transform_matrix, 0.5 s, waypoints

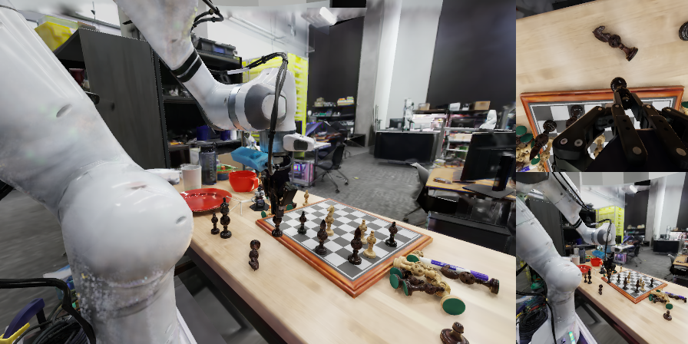R 355 61 116, 2 0 -100, 21 98 1, 16. Camera -33 -309 361, 64 73 -25, 75 -66 -1
matrix: -0.977 0.210 0.020 0.355 0.210 0.978 0.002 0.061 -0.019 0.006 -1.000 0.116; gripper: 0.016

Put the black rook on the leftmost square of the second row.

matrix: -0.977 0.212 -0.003 0.450 0.212 0.977 0.002 0.123 0.003 0.002 -1.000 0.122; gripper: 0.000
